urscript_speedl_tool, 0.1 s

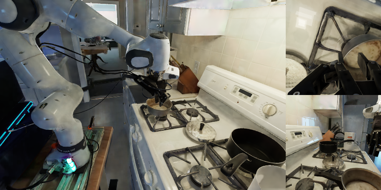R 92 379 636, 10 97 22, -59 -12 80, 31. Camera 532, 1 47 88, 100 -1 0

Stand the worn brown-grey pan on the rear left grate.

speedl(in_tool([-0.037, -0.015, 0.006, -0.08, -0.04, -0.11]), a=5)
rq_move(162)
